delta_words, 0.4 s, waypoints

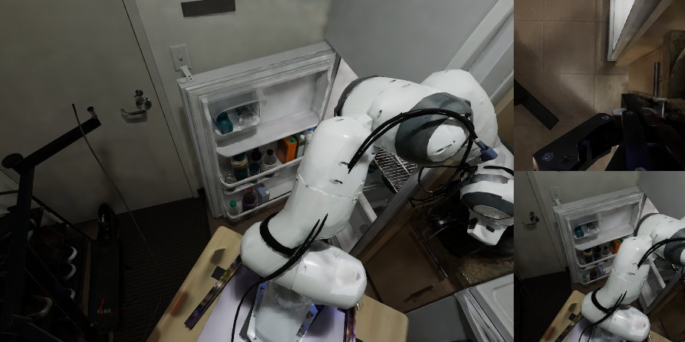R 586 796 391, -13 94 31, 95 4 29, 0. Camera 950, 0 80 60, 100 0 0

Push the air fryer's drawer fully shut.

R right 77 down 8 away 10 tipnear 4 cw 5 tipright 7
